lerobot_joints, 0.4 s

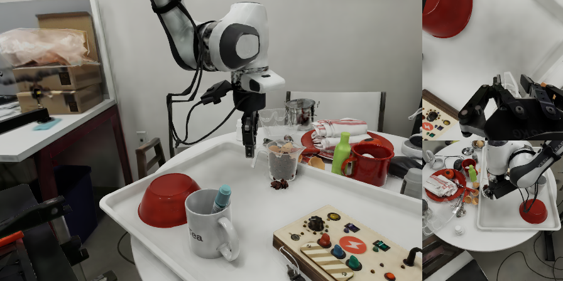R joints 10 52 -3 -95 2 148 62, 660 92 79, 0 0 -100, 81 58 0, 42. Camera 159 -364 396, 58 72 -39, 76 -65 -6
{"j1.pos": 10.1, "j2.pos": 52.2, "j3.pos": -2.5, "j4.pos": -95.4, "j5.pos": 1.6, "j6.pos": 147.7, "j7.pos": 62.2, "grip.pos": 51}

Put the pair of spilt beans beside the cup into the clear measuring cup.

{"j1.pos": 10.1, "j2.pos": 51.3, "j3.pos": -2.5, "j4.pos": -96.2, "j5.pos": 2.0, "j6.pos": 147.2, "j7.pos": 61.1, "grip.pos": 51}
